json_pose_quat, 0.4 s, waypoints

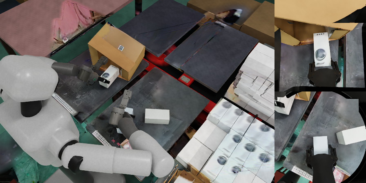R 373 -102 65, 46 25 -85, 48 -88 0, 72. L 467 181 63, 55 10 -83, 19 -98 0, 61. Camera -46 -560 1176, 43 38 -82, 67 -75 0
{"right": {"position": [0.373, -0.102, 0.065], "rotation": [0.067, -0.933, -0.237, -0.261], "gripper": 0.072}, "left": {"position": [0.467, 0.181, 0.063], "rotation": [0.026, -0.952, -0.093, -0.291], "gripper": 0.061}}

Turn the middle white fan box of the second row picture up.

{"right": {"position": [0.375, -0.101, 0.053], "rotation": [0.067, -0.934, -0.237, -0.260], "gripper": 0.031}, "left": {"position": [0.489, 0.179, 0.062], "rotation": [0.036, -0.948, -0.117, -0.294], "gripper": 0.020}}
